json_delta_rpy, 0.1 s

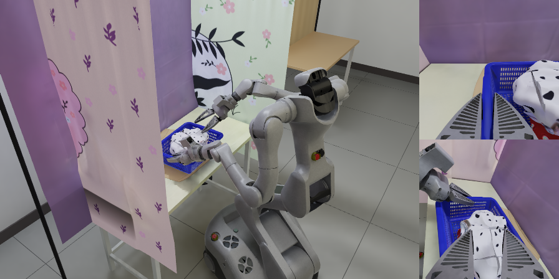R 417 148 204, 28 75 -61, 93 -6 35, 65. L 383 361 99, 81 30 -51, 35 -94 0, 23. Base. Camera -993 1107 1282, 67 -48 -56, -59 -81 0

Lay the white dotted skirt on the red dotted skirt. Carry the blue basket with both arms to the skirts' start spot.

{"right": {"position": {"x": 4.8, "y": -8.9, "z": 0.5}, "rotation": {"roll": 1.0, "pitch": 0.3, "yaw": -3.8}, "grip": 0.55}, "left": {"grip": 0.00}}
